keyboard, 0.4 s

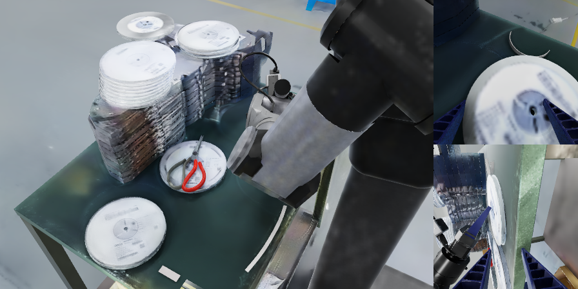R 355 709 774, -89 28 37, 25 96 -11, 41. L 170 714 848, 15 63 76, 99 -13 -9, 101. Camera 733, -1 70 72, 100 1 0

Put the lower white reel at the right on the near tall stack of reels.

R> a2 f8 w2 L> x1
